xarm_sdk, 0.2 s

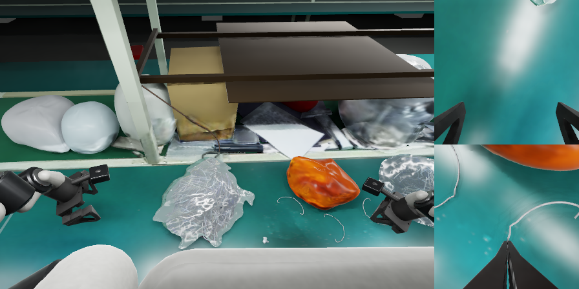R 355 -428 46, 20 18 -96, 68 -74 0, 0. L 369 401 118, 13 -28 -95, -91 -42 0, 89. Base. Camera 63 59 672, 70 -1 -71, -1 -100 0
right.set_servo_cartesian([355.3, -428.4, 46.0, -179.9, -15.5, 42.5])
right.set_gripper_position(4)
left.set_servo_cartesian([369.4, 401.4, 118.2, -179.9, -18.2, -65.0])
left.set_gripper_position(841)
base.move(0.0, 0.0, 0.0)

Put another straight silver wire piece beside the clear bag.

right.set_servo_cartesian([354.6, -427.4, 45.5, -179.9, -15.5, 42.5])
right.set_gripper_position(0)
left.set_servo_cartesian([369.4, 401.4, 118.1, -179.9, -18.2, -65.0])
